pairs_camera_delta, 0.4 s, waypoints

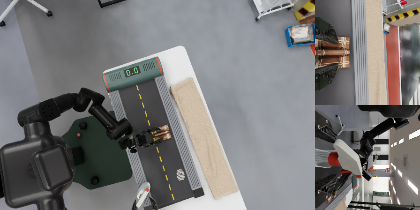R -82 487 1179, -27 -95 17, 96 -27 4, 70. L 23 179 1382, 77 -14 62, 27 96 -12, 44. Camera 1477, 1 -12 -99

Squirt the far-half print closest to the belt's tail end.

R: position x=+1 y=-4 z=+0 rotation rx=+0.0 ry=-0.2 rz=-1.5 grip=-22 | L: position x=+0 y=+0 z=+0 rotation rx=+0.0 ry=+0.1 rz=-0.1 grip=+1
